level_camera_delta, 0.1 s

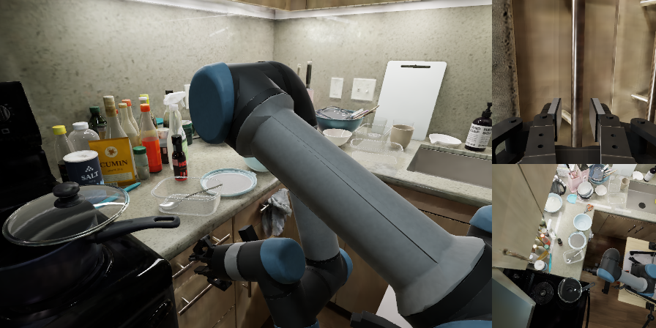R -119 491 516, -66 53 52, 42 85 -33, 26. Camera 420, 0 39 92, 100 0 0

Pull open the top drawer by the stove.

R491510508507500508500
